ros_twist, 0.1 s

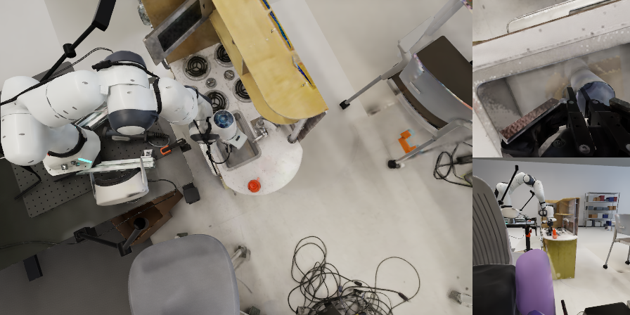R 542 -150 -6, 0 0 -100, 22 98 0, 11. Camera 439 -490 1375, 8 19 -98, 92 -39 0

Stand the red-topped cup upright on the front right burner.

twist: {linear: {x: 0.003, y: 0.001, z: 0.006}, angular: {x: 0.00, y: 0.00, z: 0.00}}
gripper: {position: 0.000}
